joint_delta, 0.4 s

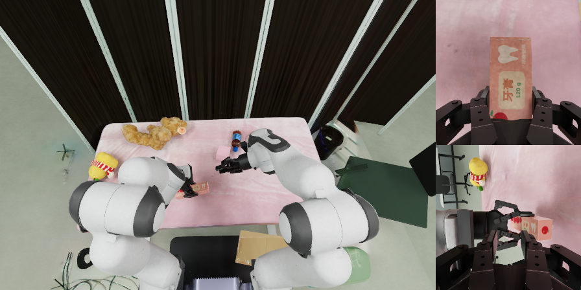R joints 16 -6 -7 -146 71 118 -89, 407 -6 239, -6 84 -53, 5 -53 -85, 30. L joints -23 -4 12 -159 -65 148 83, 362 123 96, 5 -51 -86, -98 -17 4, 44. Camera -116 16 1197, 57 0 -82, 3 -100 2

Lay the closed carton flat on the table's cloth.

R486452493481456494538501 L451530429464502666341460
